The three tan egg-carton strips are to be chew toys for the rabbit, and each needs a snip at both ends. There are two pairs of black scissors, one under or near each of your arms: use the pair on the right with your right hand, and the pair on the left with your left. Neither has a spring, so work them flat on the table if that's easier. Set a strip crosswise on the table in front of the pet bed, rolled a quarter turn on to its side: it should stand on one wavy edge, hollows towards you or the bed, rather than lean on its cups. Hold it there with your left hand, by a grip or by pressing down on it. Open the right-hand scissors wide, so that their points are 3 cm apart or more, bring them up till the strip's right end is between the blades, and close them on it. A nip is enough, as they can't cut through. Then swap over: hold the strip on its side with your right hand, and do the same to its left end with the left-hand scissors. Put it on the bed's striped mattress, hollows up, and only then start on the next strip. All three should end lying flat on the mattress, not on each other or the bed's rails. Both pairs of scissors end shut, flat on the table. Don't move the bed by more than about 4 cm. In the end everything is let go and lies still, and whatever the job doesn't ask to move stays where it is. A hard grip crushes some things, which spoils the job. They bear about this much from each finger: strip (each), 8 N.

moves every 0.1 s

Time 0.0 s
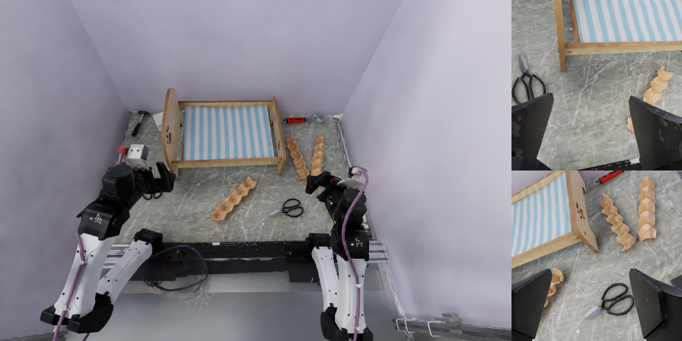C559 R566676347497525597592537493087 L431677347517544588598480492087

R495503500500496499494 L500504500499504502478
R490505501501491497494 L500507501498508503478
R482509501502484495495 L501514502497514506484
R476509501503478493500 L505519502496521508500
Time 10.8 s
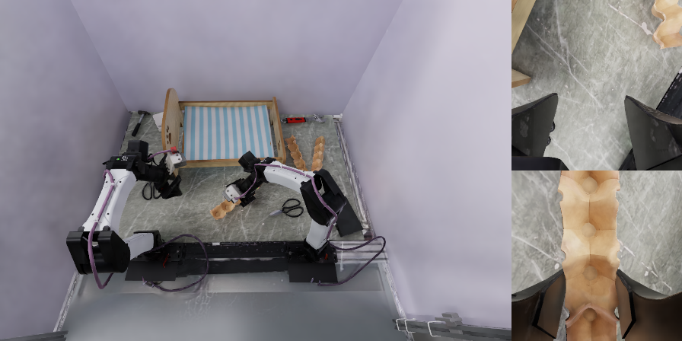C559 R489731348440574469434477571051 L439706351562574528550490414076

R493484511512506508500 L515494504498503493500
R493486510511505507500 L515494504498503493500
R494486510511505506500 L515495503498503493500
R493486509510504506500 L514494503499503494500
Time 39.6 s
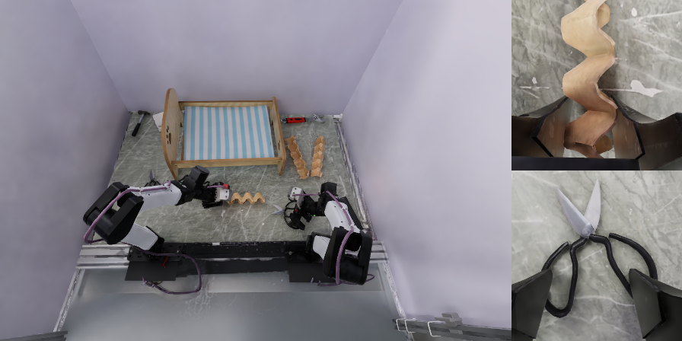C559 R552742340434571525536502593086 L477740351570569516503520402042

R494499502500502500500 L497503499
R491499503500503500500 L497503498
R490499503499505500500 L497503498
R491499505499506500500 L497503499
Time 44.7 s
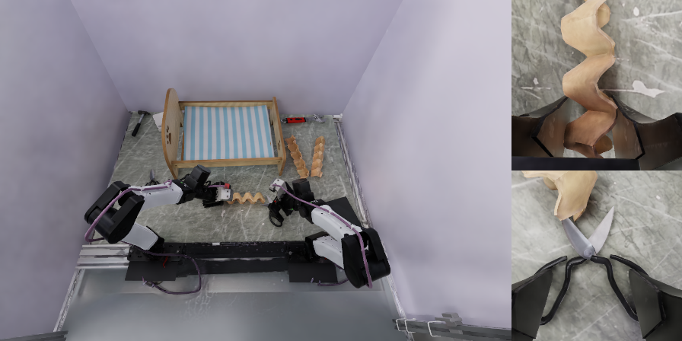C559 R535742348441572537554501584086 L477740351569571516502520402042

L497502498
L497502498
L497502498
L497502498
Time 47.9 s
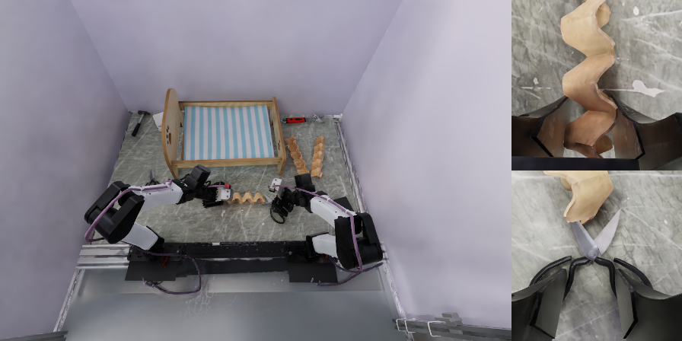C559 R534742350432570523532500595051 L477740351569571516502520402042

R503504496498501498488 L498502498
R504504496498501498488 L497502498
R503503496498501498488 L498502498
R503504496498501498488 L497502498
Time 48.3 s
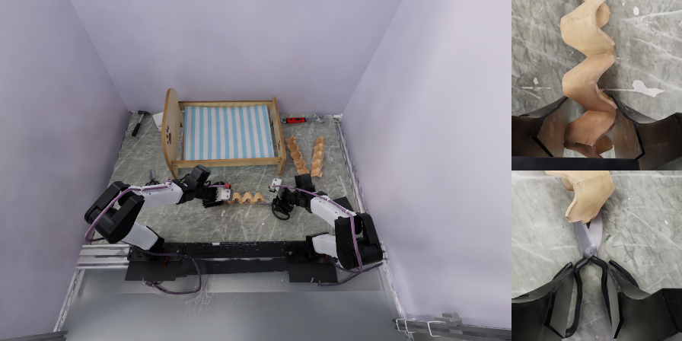C559 R534742350432570523532500595037 L477740351569571516502520402042

R503503497498501498488 L497502498
R504503497498501498488 L497502498
R503503497498501498494 L498502498
R503503498498501498494 L498502498
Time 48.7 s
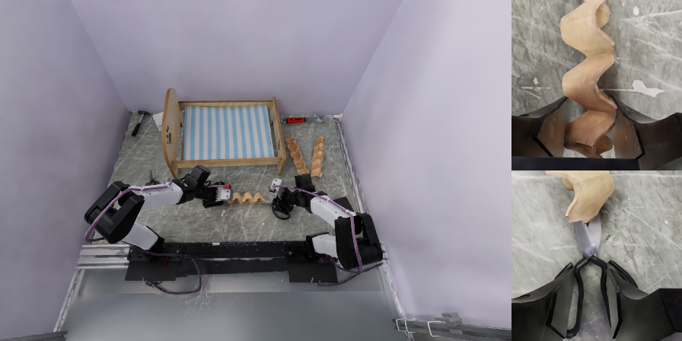C559 R534742350432570523532500595036 L477740351569571516502520402042

R502502498498501499494 L497502498
R503502498498501499504 L497502498
R502502498 L498502498
R502502497 L497502498
R502502497 L498502498
R502502497 L497502498
R502502497 L498502498
R501502498 L498502498
R501502497 L498502498
R502502498 L497502498
R502502498 L498502498
R502502498 L498502498
R501502497 L498502498
R502499498498501499514 L498502498
R502496498 L498502498
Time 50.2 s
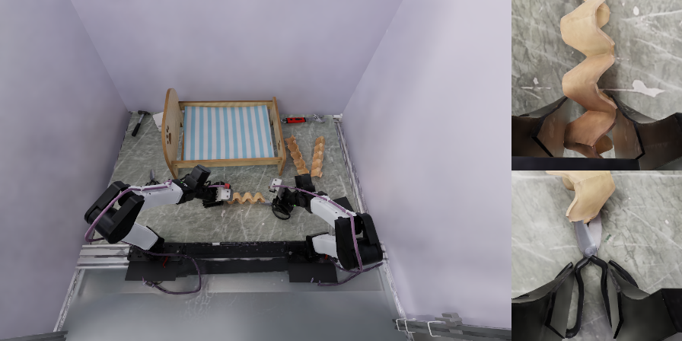C559 R534742349432570522532501595042 L477740351569571516502520402042

R502496498498501499496 L498502498
R501496502500501499488 L498502498
R499496503500500500514 L498502498
R498496502500500501523 L498502498
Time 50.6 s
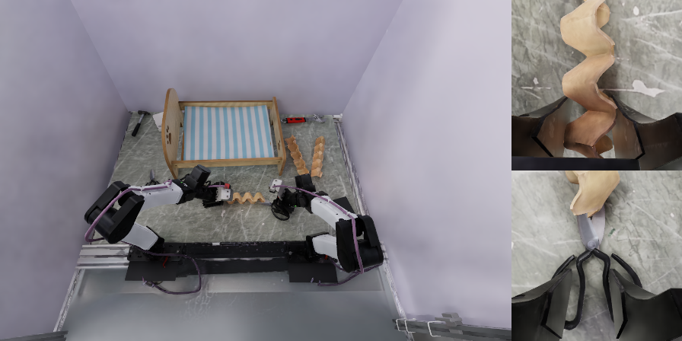C559 R535742348434572521533502595049 L477740351569571516502520402042

R497496504501500501517 L498502498
R498497507 L498502498
R498497508 L498502498
R499496508503501500500 L498502498
R499496508503501500500 L498502498
R503497508503500501500 L496499498
R507498507503499501500 L494496499
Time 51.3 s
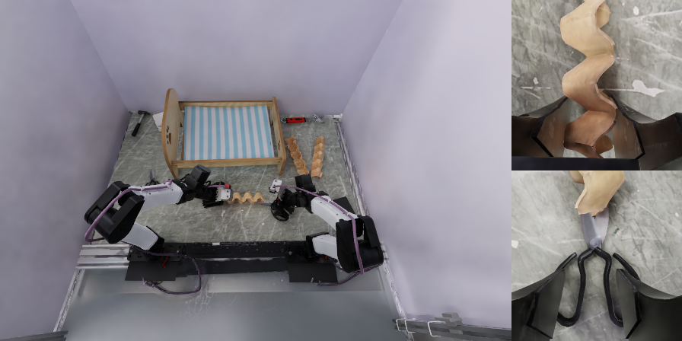C559 R535742347433572520532503595058 L477740351568571516502520402042

R509498506503497500500 L489496502496500501500
R510499505503497500500 L487496504494500500500
R509499505502496500500 L487496506493500499500
R508499505502497500500 L491496506494501497500
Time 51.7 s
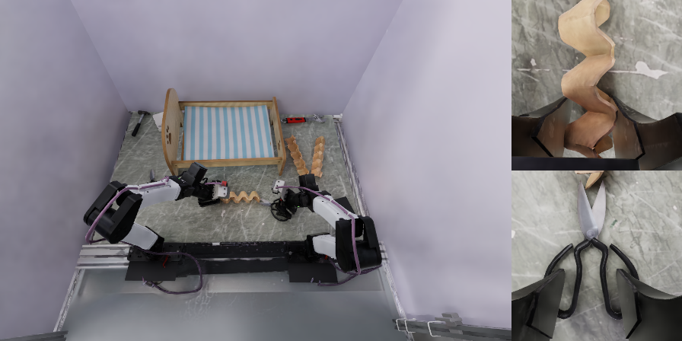C559 R537742347433571520530502595058 L472740352565575513503515401042

R507499505502497500500 L496495505495502496500
R506500504502498500500 L497495506496502496500
R506500505 L498495506496502496500
R506500505502498500500 L498494507497502495500
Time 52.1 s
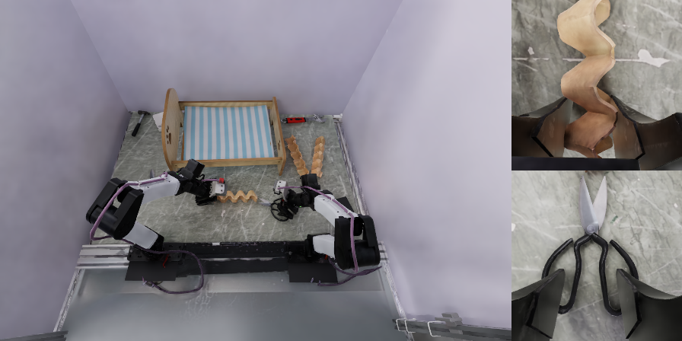C559 R538742347431570518527502596058 L468741352564577508503508400042

R506500505 L499494508498502495500
R505500505 L501494507499502495500
R504500505 L505493507501502495500
R504500506 L507493507502502495500
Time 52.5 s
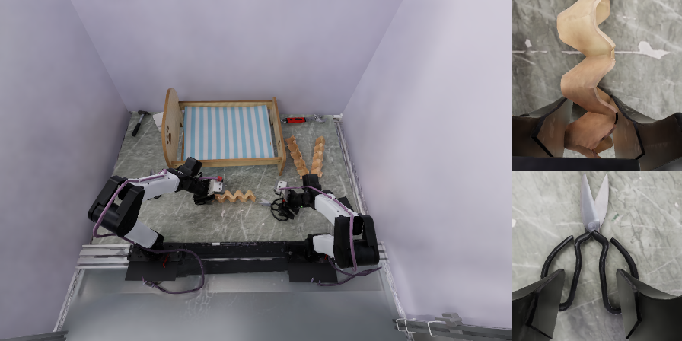C559 R539742347431570517525502597058 L467741352564577505502504400042

R504500506 L507493508503501494500
R504500506 L507493508503501494500
R503500506 L507493508502501494500
R503500506 L507493507502501495500
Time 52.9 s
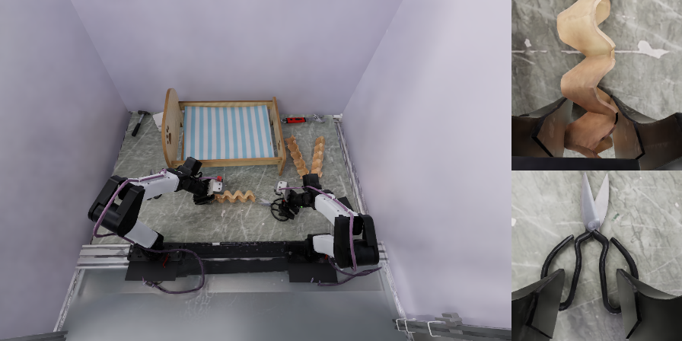C559 R539742347431570517525502597058 L466741352564576504502504400042

R503500506 L507493506502501496500
R503500506 L507493506503501496500
R503500506 L507493506503501496500
R503500506 L506494506503500496500
R503500506 L506494506503500496500
R503500506 L506494506503500497500
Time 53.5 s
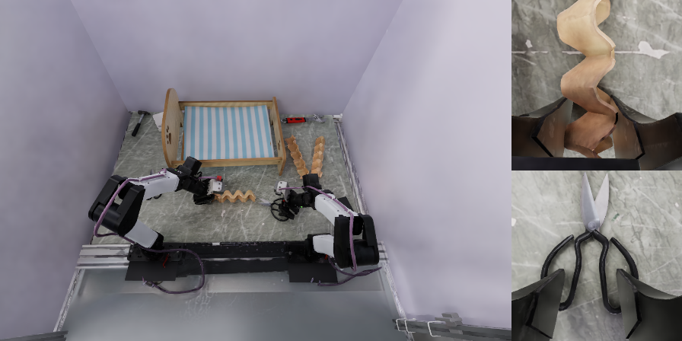C559 R539742347431570517525502597058 L467741353565576504502504400042

R503500506 L506494505502500497500
R503500506 L505495504502500497500
R503500506 L504495503
R503500506 L503496502
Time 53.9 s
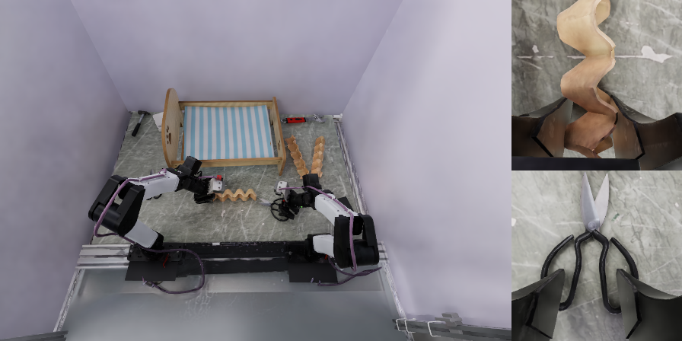C559 R539742347431570517525502597058 L468740354566575505502506400042

R503500506 L501497501
R503500506 L501498500
R503500506
R503500506
R503500506
R503500506
R503500506500502499462 L500501500
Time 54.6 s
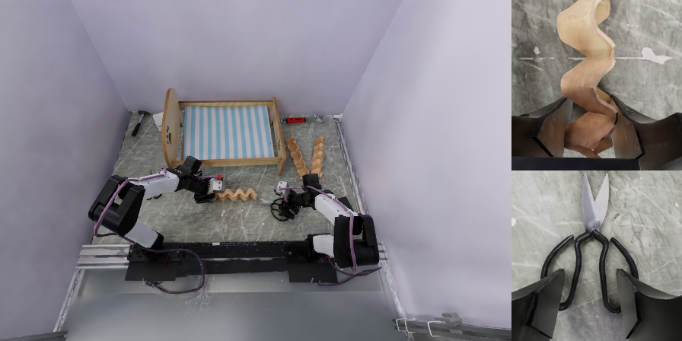C559 R539742347431570517525502597058 L468740354567574505502506400042

R503500506500502499462 L500503500
R502500505500502499460 L499505500
R500499503499501500485 L499507499
R503495501499501501491 L498508498
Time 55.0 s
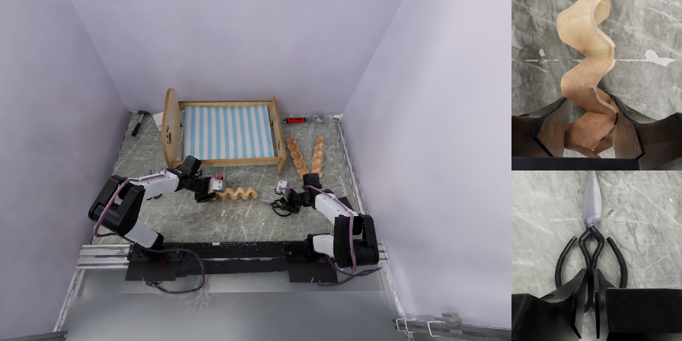C559 R540742348433572518526500597009 L469739355568573507502508400042

R506490499 L498508496
R512490494500503502500 L497509495
R516491491502505501500 L497509494497500502500
R518492491504506501500 L497509494497500502500
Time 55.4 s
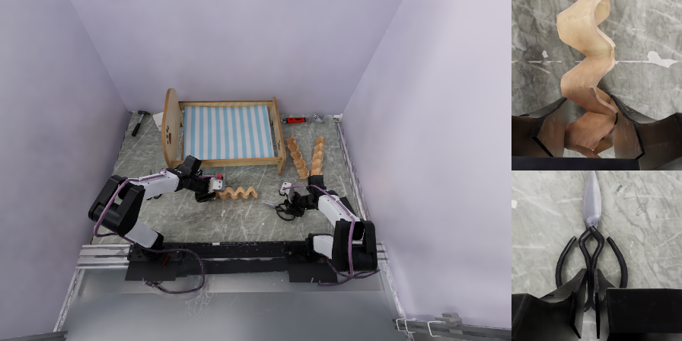C559 R545742342435574517533507594009 L469739356568573508502509400042

R517492493507505502500 L497509494497500502500
R512495499508503503500 L496509494497500502500
R507498504509500503500 L497508494497500502500
R501498509509497503500 L497507495
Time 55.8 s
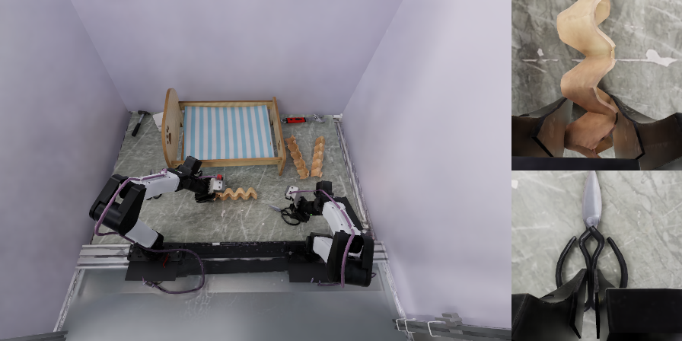C559 R550742339436574521539507592009 L469740355568573507502507400042

R499498510508497502500 L498504496
R499498510507497501518 L498503498
R499498510507498501518 L498503497
R499498511507498501515 L498503498
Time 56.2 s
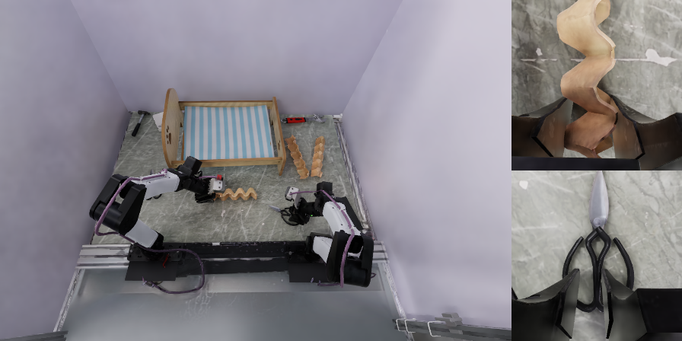C559 R549742337434573520537509592025 L468741355567574506502507400042

R501498515509498500500 L498503498
R501498515509499500500 L498503498
R501498516509499500500 L498503497
R502498516509499500500 L498503498
R501485517509499500500 L498503498
R501472518509499500500 L498503498
R491463524510495501537 L498503498
R480454534513490504536 L498503498
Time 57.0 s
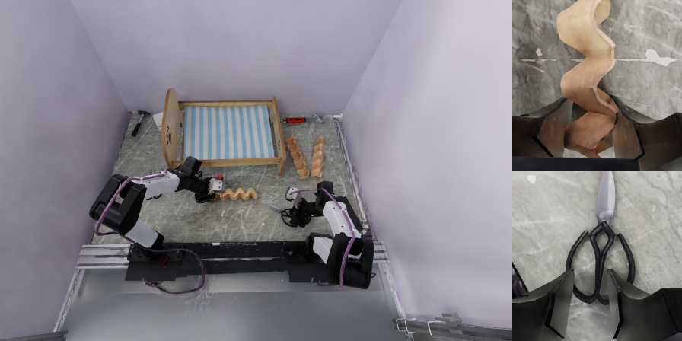C559 R550739335436575516536512592049 L468741355568573506502507400042

R477456539515489505525 L498503498
R468461541515487508500 L498503498
R462465542514486510500 L498503498
R456464545515484512500 L498503498
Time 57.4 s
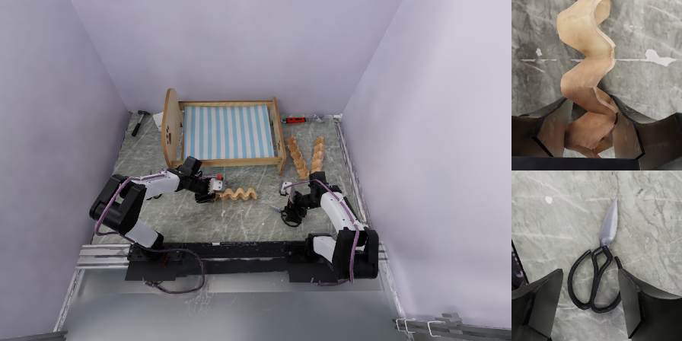C559 R544734338434575508526512596062 L468741355568573506502507400042

R451461551517483514500 L498503498
R460464548518488514500 L498503498
R456462547518487516500 L498503498
R453462545517486517500 L498503498
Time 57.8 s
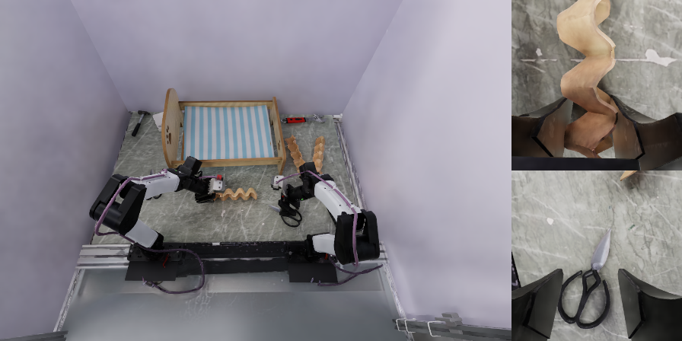C559 R536731344432573498511513599062 L468741355568573506502507400042

R443462546517484518500 L498503498
R451466541517488517500 L498503498
R449468539517488518500 L498503498
R451468537516490518500 L498503498
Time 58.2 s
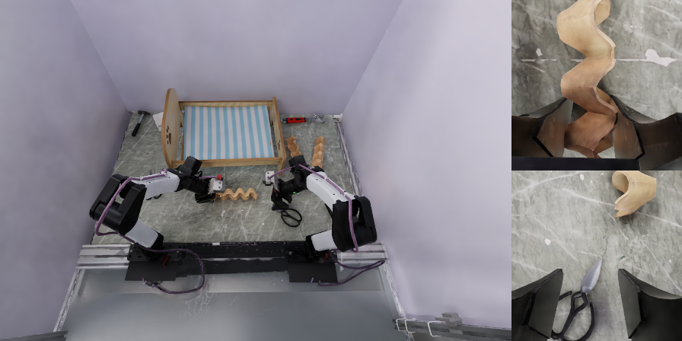C559 R527729348430571492500512599062 L468741355568573506502507400042

R444472536515491517500 L498503498
R443476533515493517500 L498503498
R446478529515495516500 L498503498
R452477530514497516500 L497503498
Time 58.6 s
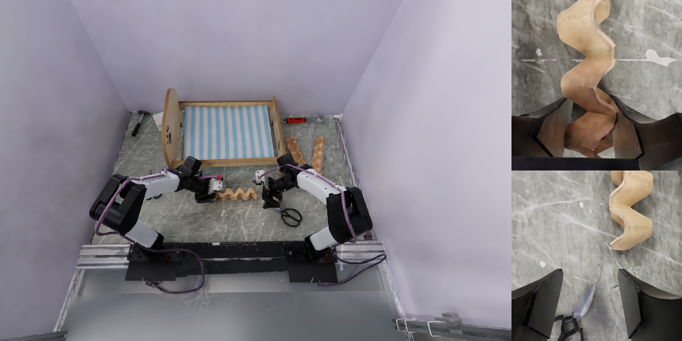C559 R517731349429569488493510599062 L469741355568573506502507400042

R458477529514498515500 L497503498
R462478528513499514500 L497503498
R464479526513498514500 L498503498
R465479525513498513500 L498503498
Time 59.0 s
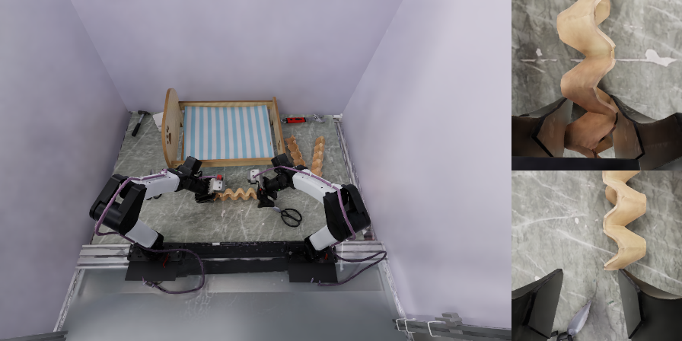C559 R513731350428568489494509599062 L469741355568573506502507400042

R467480524513498513500 L498503498
R468480523512498513500 L498503498
R467480521512497513500 L498503498
R467480520512497513500 L498503498
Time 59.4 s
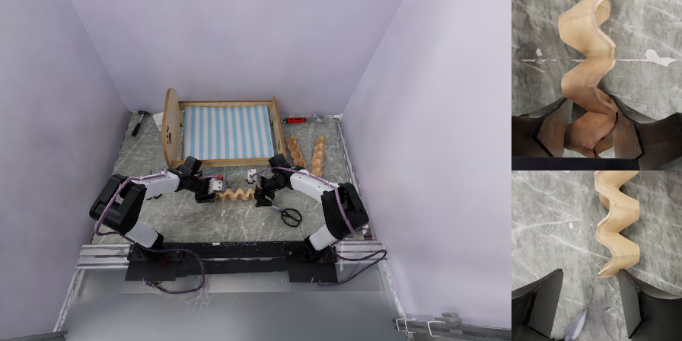C559 R511733352429569491496508600062 L469741355568573506502507400042

R469478519512496514500 L498503498
R470476518512495515500 L498503498
R472476517511495515500 L497503498
R473477516510495514500 L497503498
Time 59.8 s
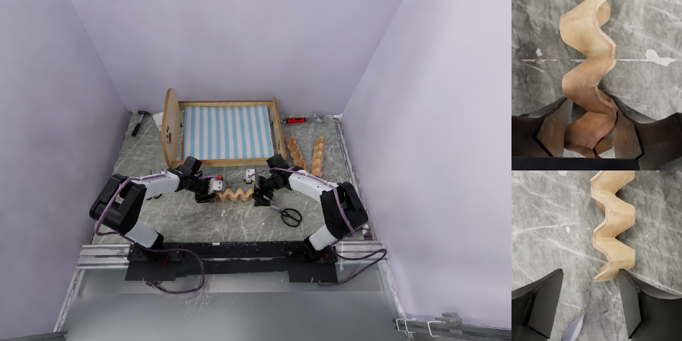C559 R509733352429570492496507600062 L469741355568573506502507400042

R474477516510495514500 L498503498
R474477516510495514500 L498503498
R475477515510496514500 L498503498
R478478515509496513500 L497503498
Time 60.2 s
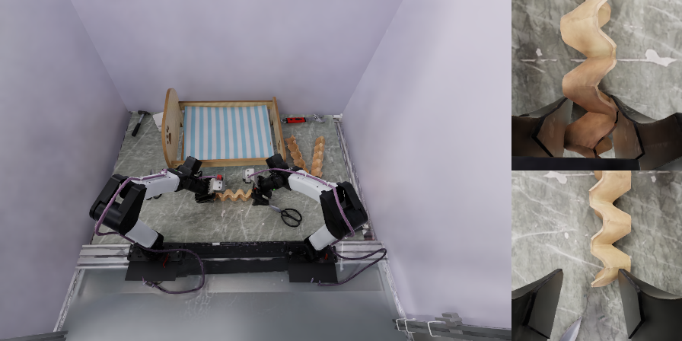C559 R507731353426567493494504600062 L469741355568573506502507400042

R482481513508497511500 L498503498
R487484512506498508500 L498503498
R492488511506499505500 L498503498
R496493509504500502500 L497503498
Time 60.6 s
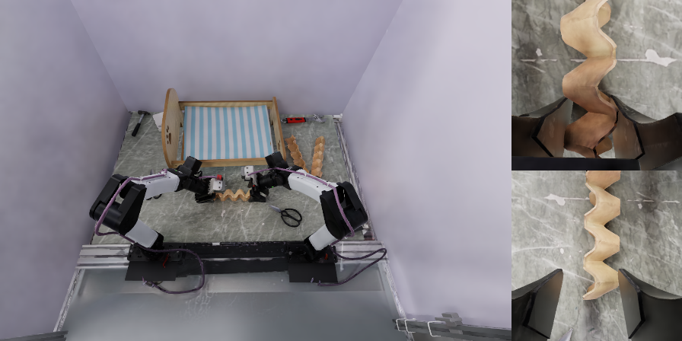C559 R503728355421561493491499600062 L469741355568573506502507400042

R500498505 L497503498
R502501502 L497503498
R503502501 L498503498
R503502501 L498503498
R503502501 L498503498
R502502501 L497503498
R503502500 L497503498
R503502500 L497503498
R503502500 L498503498
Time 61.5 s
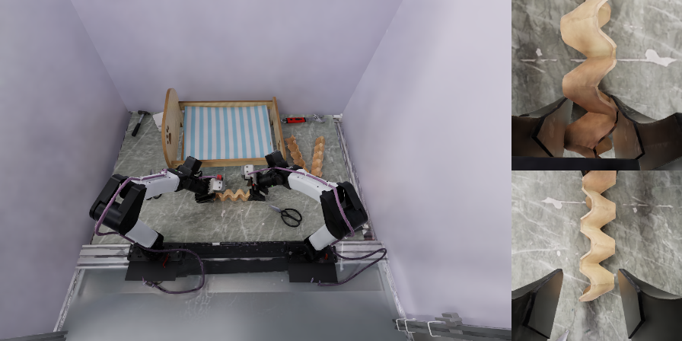C559 R502727356420560494491498600062 L469741355568573506502507400042

R502502500 L498503498
R501502500 L498503498
L497503498
L497503498
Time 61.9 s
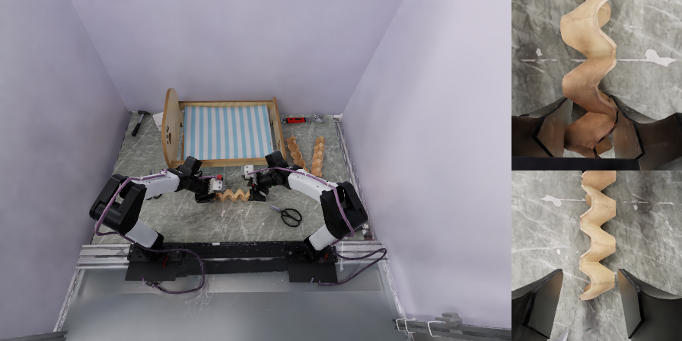C559 R503727356421561495492498600062 L469741355568573506502507400042

L497503498
R495503504502500499500 L498503498
R491506509503500498500 L498503498
R490515509503500498500 L498503498
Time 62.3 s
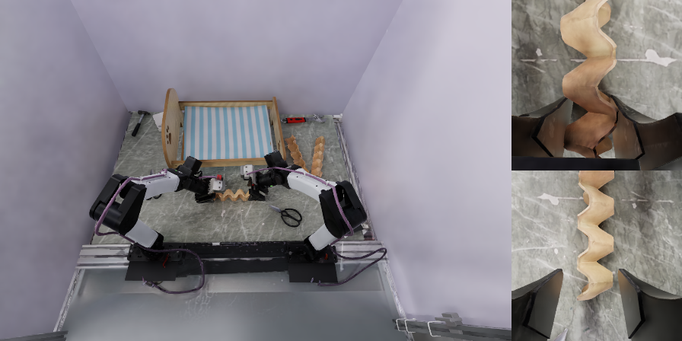C559 R502728357422562495492498600062 L469741355568573506502507400042

R489520507503499499500 L497503498
R492521505 L497503498
R494516503 L497503498
R496516500 L498503498
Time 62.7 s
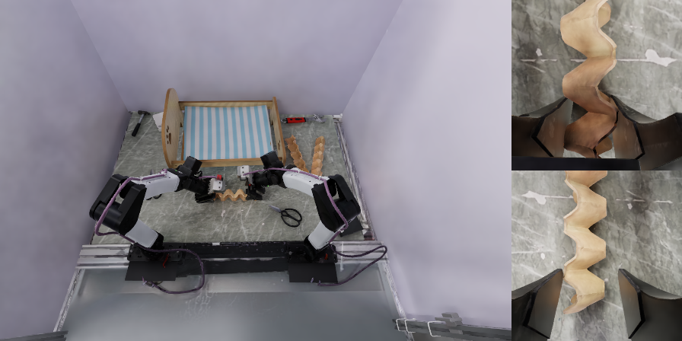C559 R500732360422563496491495600062 L469741355568573506502507400042

R497517497 L498503498
R498519495 L498503498
R498519495 L497503498
R499518495 L497503498
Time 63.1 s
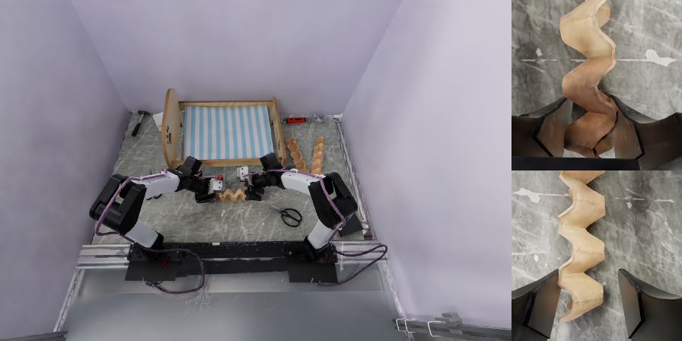C559 R499736361422563497491495599062 L469741355568573506502507400042

R499517494 L497503498
R499516494 L498503498
R499513494 L498503498
R499510493 L498503498
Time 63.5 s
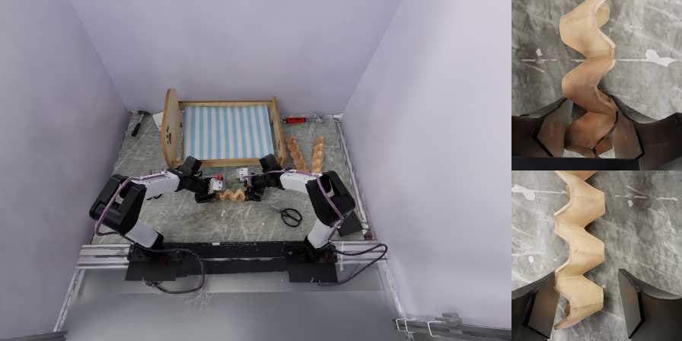C559 R499738361422563497491494599062 L469741355568573506502507400042

R500509493 L497503498
R501508493 L497503498
R501508492 L497503498
R501509492 L498503498
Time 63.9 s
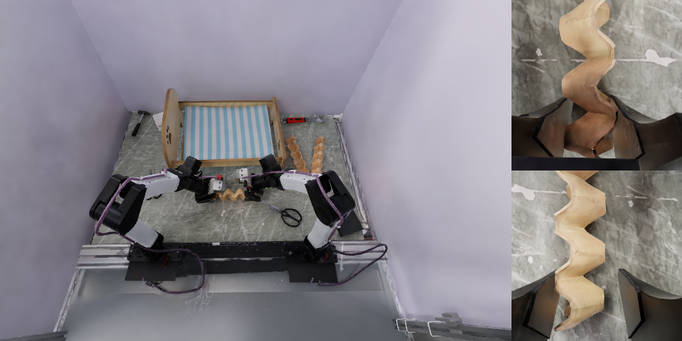C559 R499739361422563497491494599062 L469741355568573506502507400042

R501507493 L498503498
R500504496 L498503498
L497503498
L497503498
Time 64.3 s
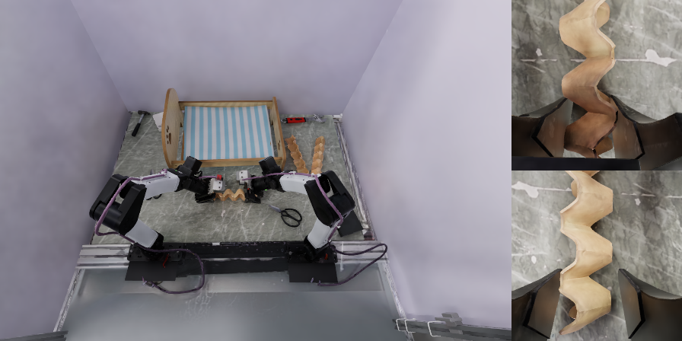C559 R499740360422563496491494599062 L469741355568573506502507400042

L497503498
L498503498
L498503498
L498503498
L497503498
R500503498 L497503498
R500505497 L497503498
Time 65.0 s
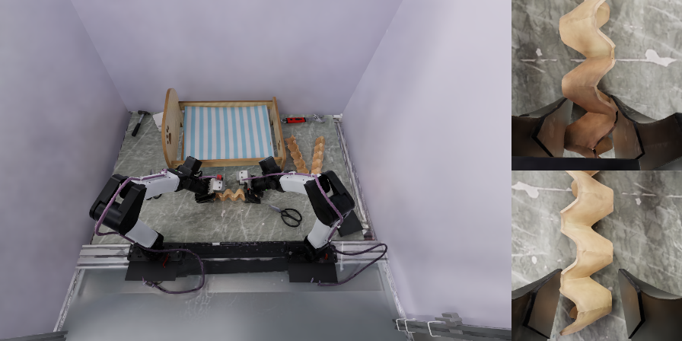C559 R499740359422563496491495599062 L469741355568573506502507400042

R500504498 L498503498
R499502500 L498503498
R499500502 L498503498
L497503498
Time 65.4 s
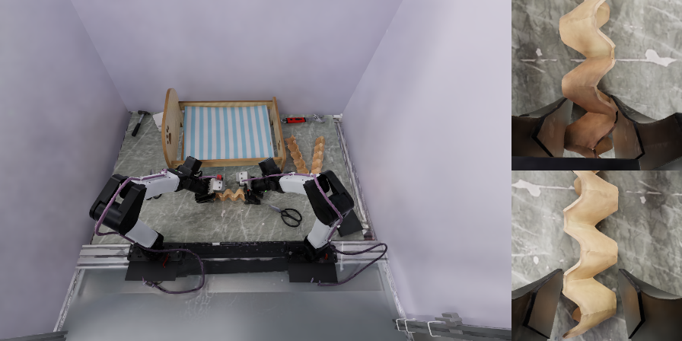C559 R499741358422563496491495599062 L469741355568573506502507400042

R500500501501501501478 L497503498
R500500501500501500478 L497503498
R500500501500500500484 L498503498
L497503498
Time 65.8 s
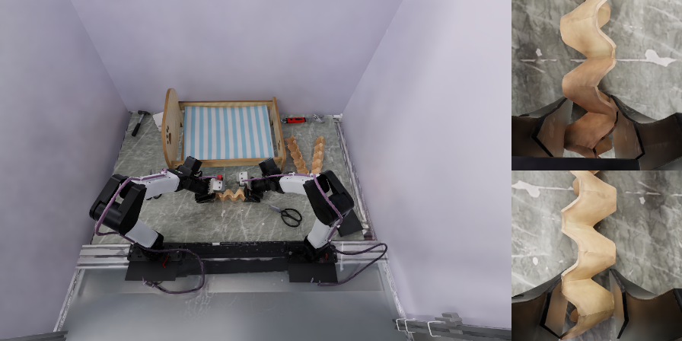C559 R499741359422562496491495599043 L469741355568573506502507400042

L497503498
L497503499
L498503498
L498503498
L498503498
L497503498
L497503499
L497503498
L497503498
L498503498
L497503498
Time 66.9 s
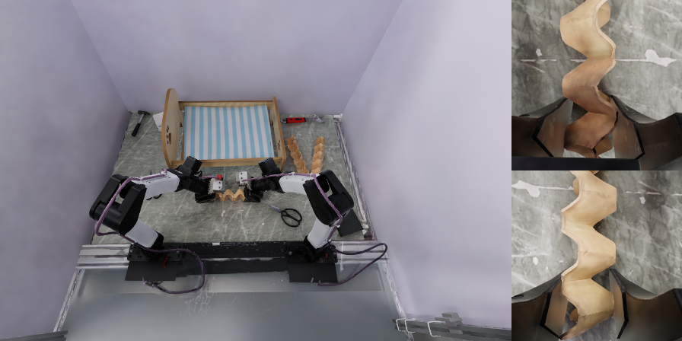C559 R499741359422563496491495599043 L469741355568573506502507400042

L497503498
L497503498
L498503498
L498503498
L497501498499500501522
L497500499499500501522
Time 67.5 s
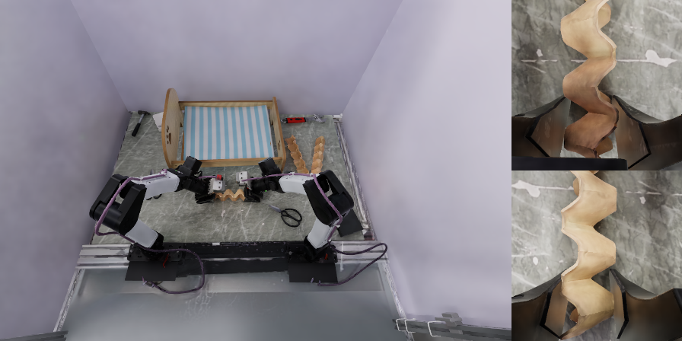C559 R499741359422563496491496599043 L469741355568573506502507400055

L497500498499500501517
L497501497
L498488496
L498476495
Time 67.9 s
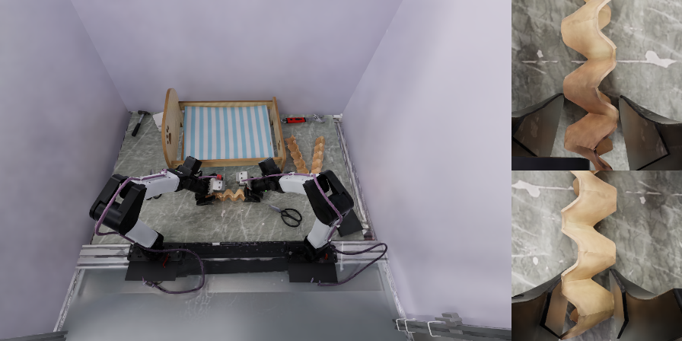C559 R499741359422563496491496599043 L468741354568573505502505400064

L497461495499498502500
L497445500502497501500
L501445507505497499500
L491457506505490498500
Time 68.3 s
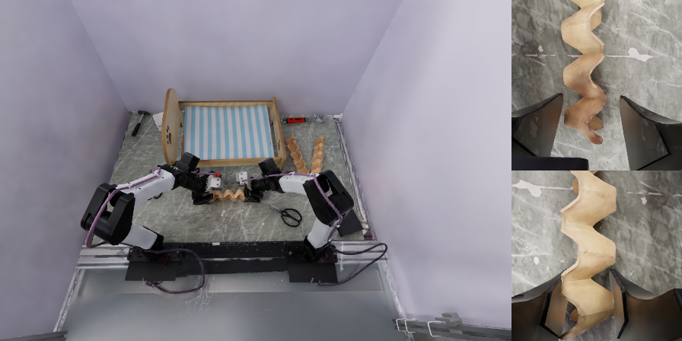C559 R499741358422563495490496599043 L467732352567574505503503400064

L479474503503483499500
L469483501502476499500
L464487502502473499500
R500499501503501499500 L464488503503472499500
